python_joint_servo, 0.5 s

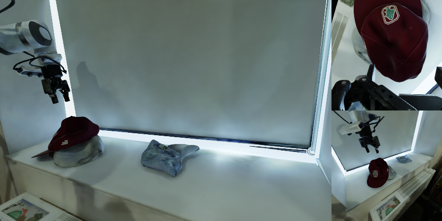R joints 25 41 -4 -67 -9 102 96, 684 234 230, -3 -20 -98, 96 28 -9, 88. Camera 55 -437 338, 94 28 -21, 27 -96 -6
arm.servo_j([0.439, 0.713, -0.070, -1.164, -0.154, 1.782, 1.684])
arm.gripper.move(0.088)

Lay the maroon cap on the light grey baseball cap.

arm.servo_j([0.450, 0.700, -0.078, -1.195, -0.159, 1.800, 1.690])
